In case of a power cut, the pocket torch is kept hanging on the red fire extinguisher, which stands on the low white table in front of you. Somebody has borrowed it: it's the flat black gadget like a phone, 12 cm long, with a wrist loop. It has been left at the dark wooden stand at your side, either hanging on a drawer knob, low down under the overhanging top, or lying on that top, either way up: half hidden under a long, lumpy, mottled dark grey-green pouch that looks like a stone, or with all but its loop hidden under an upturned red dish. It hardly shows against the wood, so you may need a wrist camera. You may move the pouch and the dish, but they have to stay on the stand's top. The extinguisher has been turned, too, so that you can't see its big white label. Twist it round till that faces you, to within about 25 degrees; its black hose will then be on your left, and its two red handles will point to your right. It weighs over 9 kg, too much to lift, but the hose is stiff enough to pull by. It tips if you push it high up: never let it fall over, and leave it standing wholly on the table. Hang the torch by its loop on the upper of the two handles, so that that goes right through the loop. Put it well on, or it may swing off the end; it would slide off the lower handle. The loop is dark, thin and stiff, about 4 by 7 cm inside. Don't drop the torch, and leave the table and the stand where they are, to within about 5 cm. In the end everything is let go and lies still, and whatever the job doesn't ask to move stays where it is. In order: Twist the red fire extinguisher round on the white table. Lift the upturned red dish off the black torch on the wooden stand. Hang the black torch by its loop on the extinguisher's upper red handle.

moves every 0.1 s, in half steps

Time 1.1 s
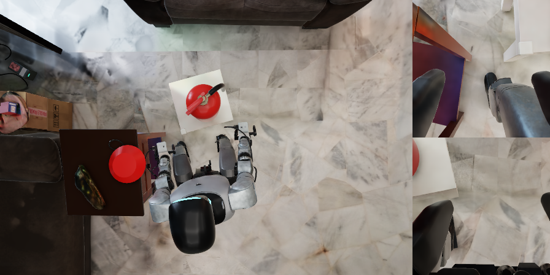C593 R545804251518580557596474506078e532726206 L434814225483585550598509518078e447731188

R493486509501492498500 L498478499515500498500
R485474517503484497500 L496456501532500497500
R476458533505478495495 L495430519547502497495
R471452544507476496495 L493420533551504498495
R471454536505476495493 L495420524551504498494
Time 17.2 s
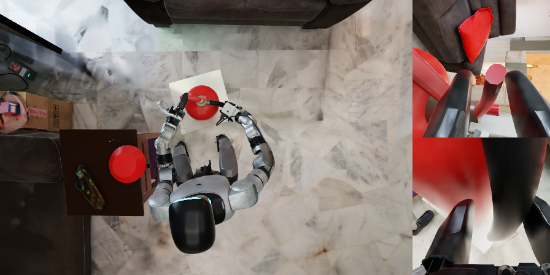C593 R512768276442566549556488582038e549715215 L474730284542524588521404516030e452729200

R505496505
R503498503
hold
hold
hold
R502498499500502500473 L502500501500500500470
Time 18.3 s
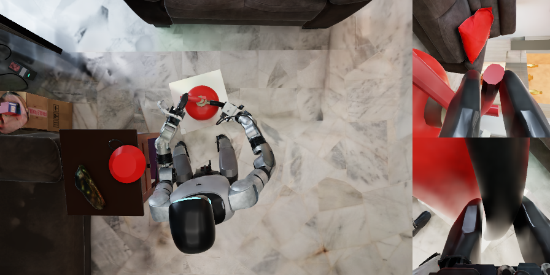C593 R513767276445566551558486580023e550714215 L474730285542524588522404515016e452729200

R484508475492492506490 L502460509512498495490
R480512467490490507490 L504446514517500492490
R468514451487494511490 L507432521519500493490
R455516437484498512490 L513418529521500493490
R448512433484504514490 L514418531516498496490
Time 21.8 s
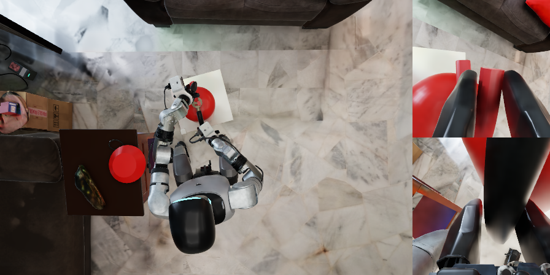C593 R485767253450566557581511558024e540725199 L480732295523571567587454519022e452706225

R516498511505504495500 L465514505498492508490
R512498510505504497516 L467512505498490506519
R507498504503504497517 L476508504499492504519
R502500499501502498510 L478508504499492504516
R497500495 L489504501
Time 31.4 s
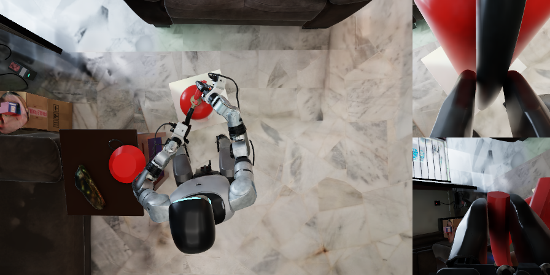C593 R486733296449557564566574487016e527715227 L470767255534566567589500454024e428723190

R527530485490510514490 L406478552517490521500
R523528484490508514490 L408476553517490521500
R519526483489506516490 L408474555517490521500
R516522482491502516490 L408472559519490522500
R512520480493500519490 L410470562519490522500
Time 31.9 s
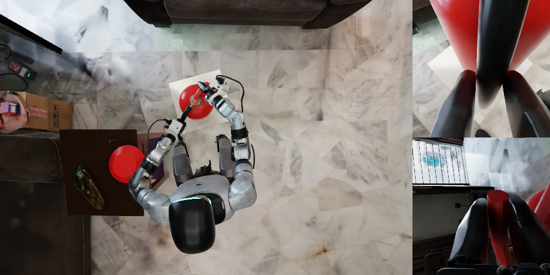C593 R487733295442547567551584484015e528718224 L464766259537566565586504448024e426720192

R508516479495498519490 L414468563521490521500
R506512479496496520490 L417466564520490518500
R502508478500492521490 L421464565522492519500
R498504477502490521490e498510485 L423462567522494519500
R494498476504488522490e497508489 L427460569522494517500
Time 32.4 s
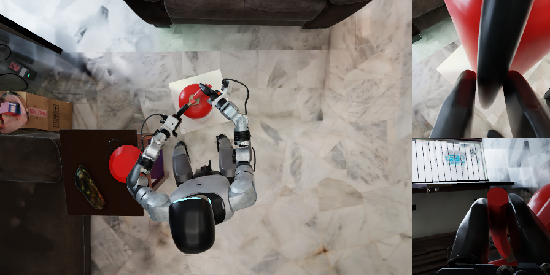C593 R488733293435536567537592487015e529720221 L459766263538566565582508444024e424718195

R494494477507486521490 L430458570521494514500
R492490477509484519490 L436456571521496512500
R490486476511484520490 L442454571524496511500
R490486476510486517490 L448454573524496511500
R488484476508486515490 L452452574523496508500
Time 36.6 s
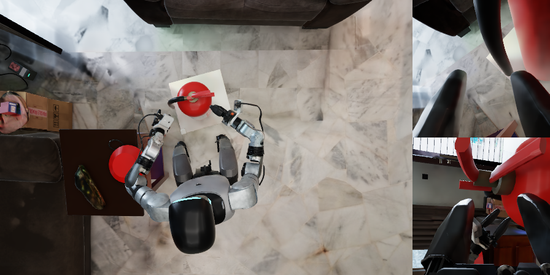C593 R499739272422522559534594509039e540724205 L443766267505564576578546457040e423716196

R525540478510498465500 L485498442508502544500
R527540479508498465500 L485496442508502546500
R525540476508500465500 L483496441508504546500
R525540476510500465500 L483498441508504546500
R527540479510500465500 L481498441508502546500
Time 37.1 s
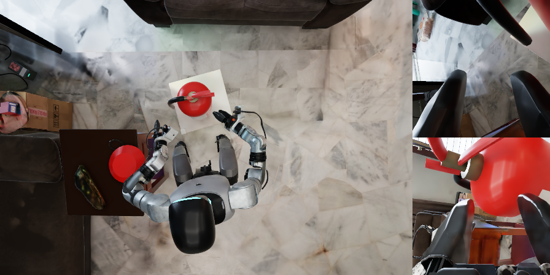C593 R504746267428537559555582516039e543724199 L439765255485558580557571459040e421716189

R529538479510498465500 L483496441508502546500
R529538477508498465500 L481496441506502545500
R529540477508500465500 L482496439505502547500e510516463
R529540477510500465500 L482498439507502548500e513518460
R531540478510500465500 L483494441510502546500
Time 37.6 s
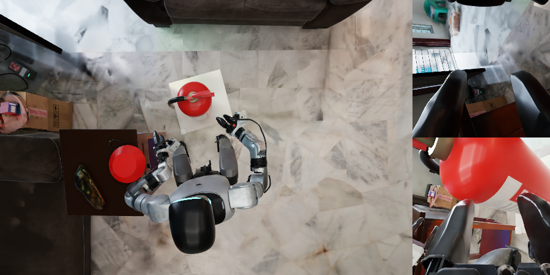C593 R509754262437549560572566522039e545723193 L434763243468545583530588463040e422719182

R531538478510498465500 L487492442510504546500
R531538478508498465500 L488496438506504545500
R531538478508498463500 L488498438506504545500
R531538478510500463500 L487498436506504545500
R534538476510500463500 L489498437506504545500
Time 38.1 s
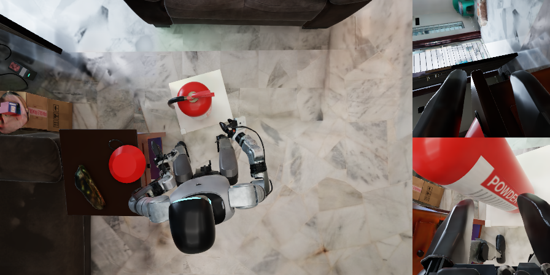C593 R514761257449559562585545527039e547722188 L430761232457527586499595470040e426721175

R534538476510500463500 L489498437506504545500
R532538476508498463500 L489498437505504547500
R534538476508498463500 L489496437505504547500
R532536476508498465500 L490496439506504545500
R531534478509498467500 L494498442505504541500
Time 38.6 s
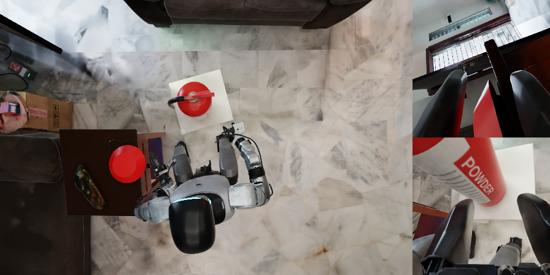C593 R518768253462566565592522531039e547721183 L426759221451505587467591476040e431723167

R526528482505500474500 L498500456501504527500
R523524484504500478500 L498502462500504523500
R521522483503500482500 L502502463498504520500e527500462
R520522481503500482500 L503506461499504518500e530500459
R517518484502500486500 L504502472500506515500
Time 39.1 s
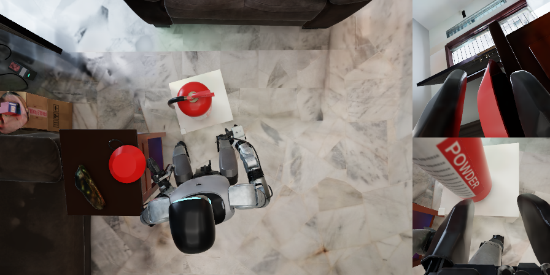C593 R521772250469567567594510533039e547721182 L424758215451494587452585479040e435724162

R515516485501502488500 L502502478499506512500
R516516486499502487500 L508506473495504511500
R516516486499502487500 L510508472495504509500
R515514485499500487500 L508508471495504509500
R515514485501500488500 L508508471495504509500e526498474
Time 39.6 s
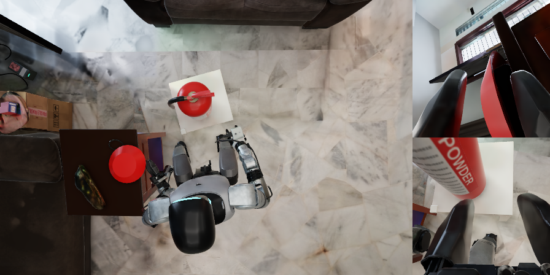C593 R522774250473568568594504534039e547721181 L423757213452489587445582481040e437724161

R515514485501500490500 L510510474494504507500e527498472
R514512487500502494500 L510508480495504505500
R510508488 L508506486493504502500
R509508490 L513510485492504498500
R509506490 L513510483492504498500
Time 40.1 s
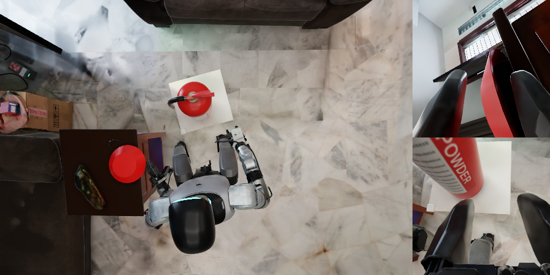C593 R523774249474568568594502534039e547721180 L422757211453487587443580481040e440724158

R509506490 L513510483492504498500
R508504494 L510508488494502498500
R505502497 L506506493
L504502495
L503502497
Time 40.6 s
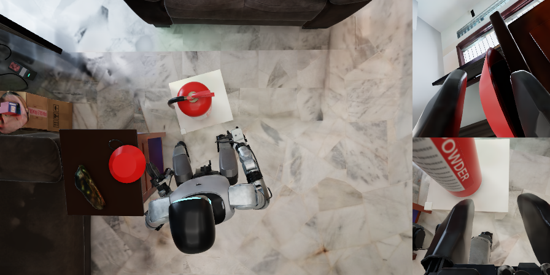C593 R524775248475569568594501533039e546720180 L423758210453489588443580480040e440724157

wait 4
L488494505503498505500
L476488510506496510500
L467484514508494515500
L463482514508492517500
L473490509506492510460
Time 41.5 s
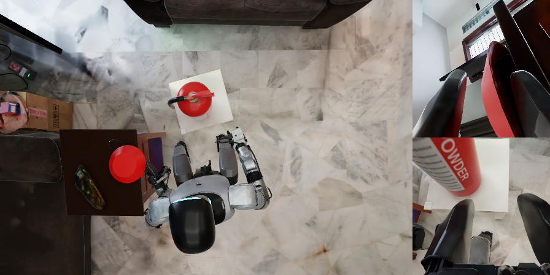C593 R524775248476569568594501533039e546720180 L419756212452483586438576481033e440725159

L484494504503494505460e506502500
L492498500501496502475
L496496501501500502494
L496498501502500501495
L496498501500500500495
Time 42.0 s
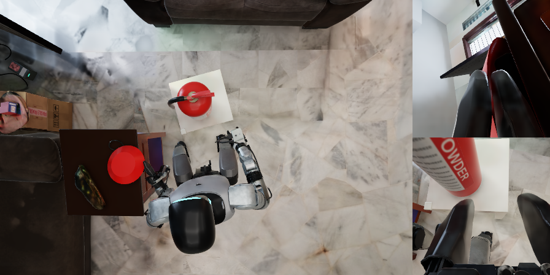C593 R524775248476569568594501533039e546720180 L418756212451482585437575480006e440725159

L496498501500500500495
L498484501
L500470500
L504452501
L505442504
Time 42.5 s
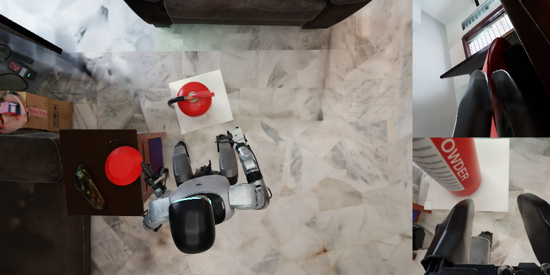C593 R524775248476569568594501533039e546720180 L417751211451482585437575479006e437722156

L505434505
L505432504
L506454502e487480486
L506476502e501492490
L503490503
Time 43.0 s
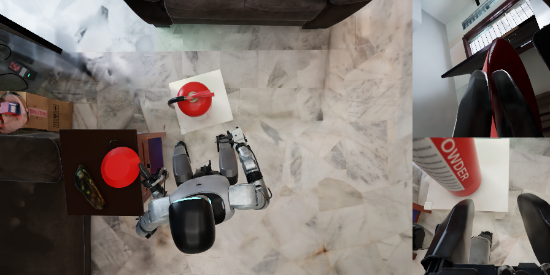C593 R524775248476569568594501533039e546720180 L418742211451483585438575479006e433717153

L501492504
L501496502
L501496502
hold
hold
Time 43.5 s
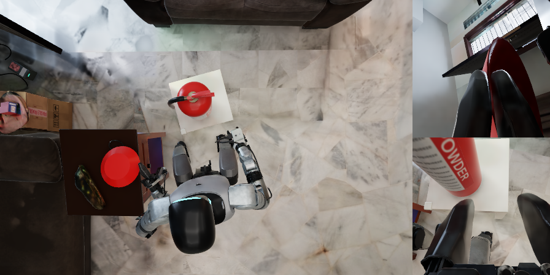C593 R524775248476569568594501533039e546720180 L418741212451482585437575480006e433717153

hold
hold
L500500469502488501495
L503500438502474501495
L502500420502466499495
L498498418502466501495
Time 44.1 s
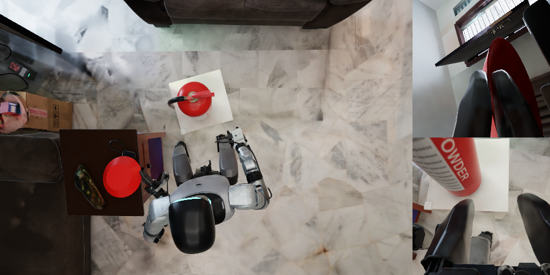C593 R524775248476569568594501533039e546720180 L419741201439481577442576472006e442716147

L498498418502466501495
L500500419502466499495e581482465
L500502419501466498495e581480471
L501500421502470501495
L499520444504480499495
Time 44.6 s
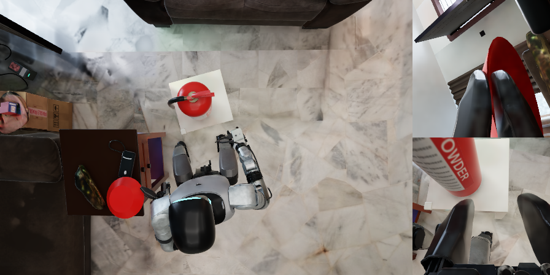C593 R524775248476569568594501533039e546720180 L419741184421480558451578460006e457713141

L501542459506488493495
L499556473507494491495
L500554477507496491495e525522524
L501548482505498491495e523520521
L502530486
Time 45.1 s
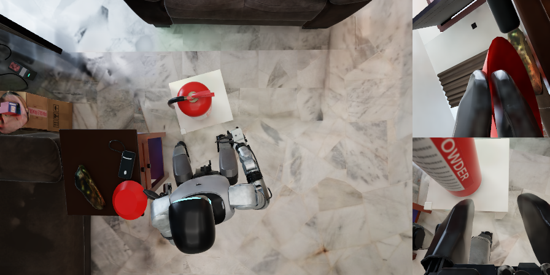C593 R524775248476569568594501533039e546720180 L419750179418481553457582463006e463717145

L500524492
L502524494
L502526492
L503518490e515508513
Re502500501 L503512490e511502505
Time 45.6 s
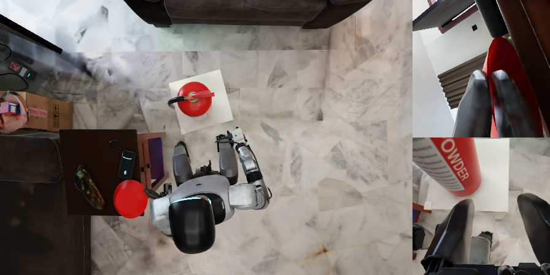C593 R524775248476569568594501533039e546720180 L419754179418481554456582464006e463720148

L502510494
L500514494
Re500500500 L502512492e498506506
L501514490
L500514492
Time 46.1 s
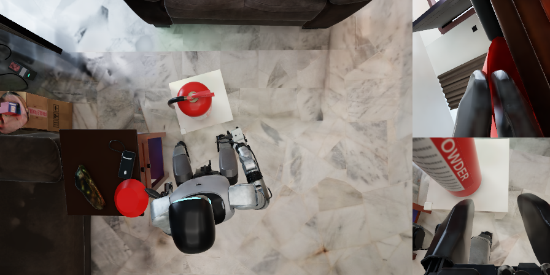C593 R524775248476569568594500533039e546720180 L420756180419480555456582464006e463721149

L500518492
L501514490
L501512490499496496517
L501510490499494496517
L500508492497494495513
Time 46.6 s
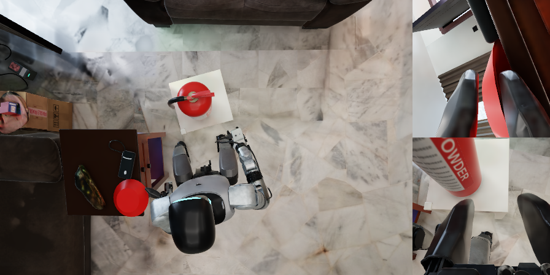C593 R524775248476569568594500533039e546720180 L419757179419480555455582464019e463722150

L502506492
L502506492
L504504495
L502504494
L501502496
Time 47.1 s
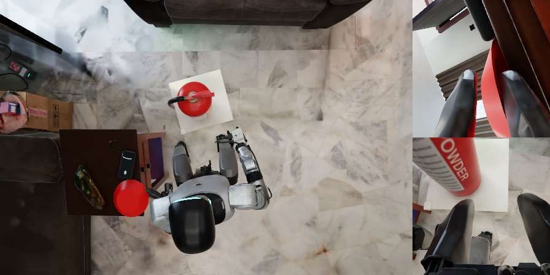C593 R524775248476569568594500533039e546720180 L419757179418482554457582463021e463722150

hold
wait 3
L502510501
L504518501
L504520507494508498500
L501518511490516499500
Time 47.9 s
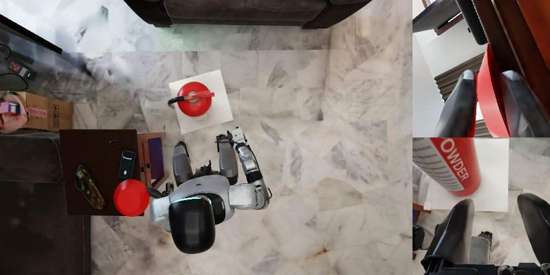C593 R524775248476569568594500533039e546720180 L420760179418484555458582461021e463723152

L501516519486522498506
L502518523486526498506
L503518528486526498505
L503520526484528498500
L503520528482528497500
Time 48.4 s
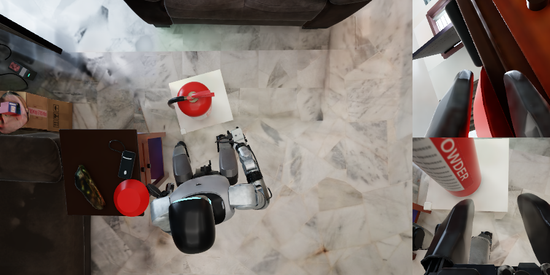C593 R524775248476569568594500533039e546720180 L420764183429493570453579460028e459723151

L504520528482530497500e489498495
L506512539478528496506e488486482
L502504544472528496506
L503490561470528498507
L511486572470526496505
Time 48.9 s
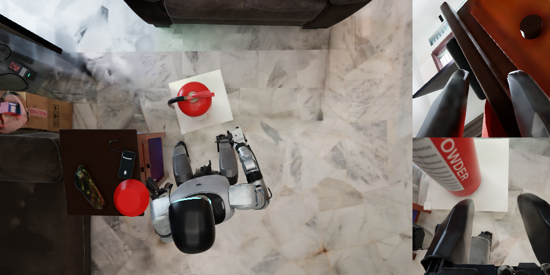C593 R524775248476569568594500533039e546720180 L420767189442510581448572454035e454719147

L517472580482514482505
L523464581492500471500
L520468560501496473500
L519466559502494471500
L515466565500492469500
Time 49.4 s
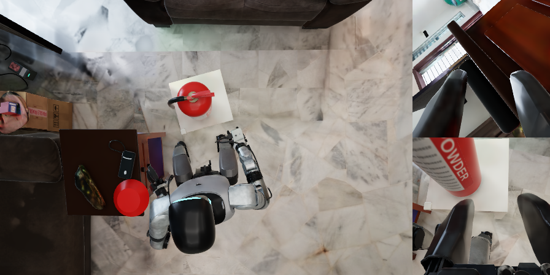C593 R524775248476569568594500533039e546720180 L422762204446529579463576447039e446714143

L515468556503496476500
L517466559501496473505
L514462566499494468505
L515452579501492461506
L515450579501490459500
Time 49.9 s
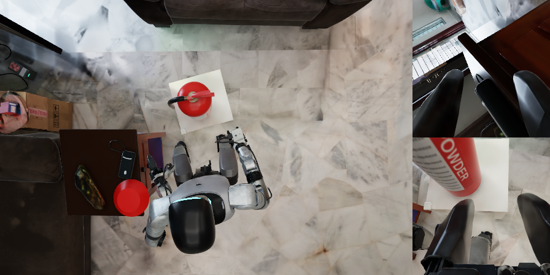C593 R524775248476569568594500533039e546720180 L426756217451546574489581443046e441715146

L512452574499490460505
L506452568499490460500
L500454560499488460505
L497458553497488460500
L489462545495486459505
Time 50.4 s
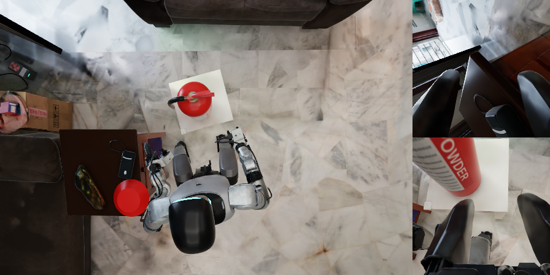C593 R524775248476569568594500533039e546720180 L427749229462564567521577439053e437722156

L485464539495486459500
L474468526494484461507
L468470518494482461506
L452476501494478463509
L441478489495476465507
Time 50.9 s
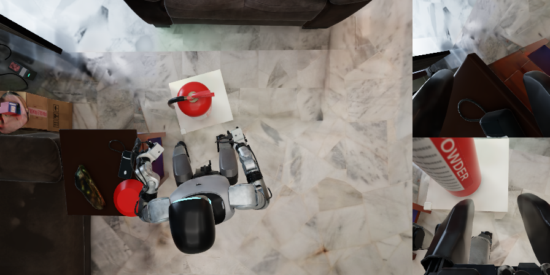C593 R524775248476569568594500533039e546720180 L422746232476579556551560438064e431723166

L429484474493472473512
L425484464493470479509
L437482472495476488505
L444480476492472492500
L446478476487468494500e455462512
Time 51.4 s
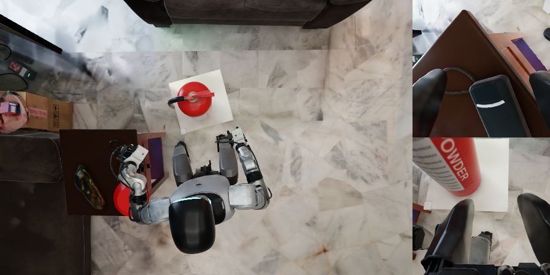C593 R524775248476569568594500533039e546720180 L410746224479588543571544445074e426719165

L451478476483464493500e443450523
L464482479480464488500
L477488485480464484500
L480490484480466484500
L483496481478468481500
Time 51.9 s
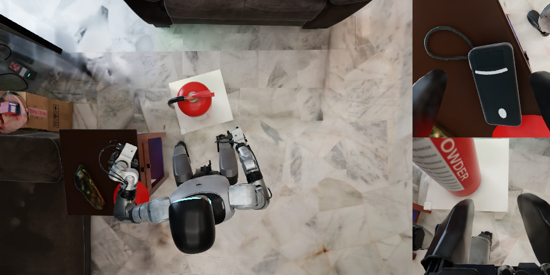C593 R524775248476569568594500533039e546720180 L405745217480596518586526457074e416708171

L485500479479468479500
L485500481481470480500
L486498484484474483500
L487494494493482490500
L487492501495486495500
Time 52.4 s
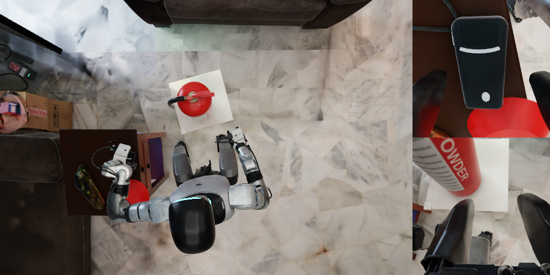C593 R524775248476569568594500533039e546720180 L404748211493600499595506471074e412701174

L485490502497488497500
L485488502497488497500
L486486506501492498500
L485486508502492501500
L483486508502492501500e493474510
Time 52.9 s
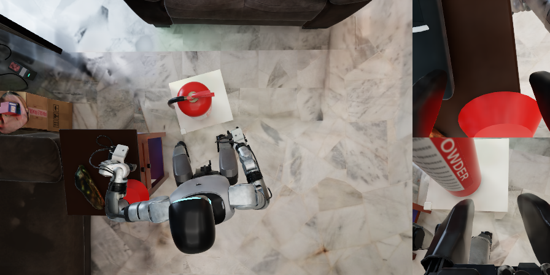C593 R524775248476569568594500533039e546720180 L404749208499600492597499477074e412700175

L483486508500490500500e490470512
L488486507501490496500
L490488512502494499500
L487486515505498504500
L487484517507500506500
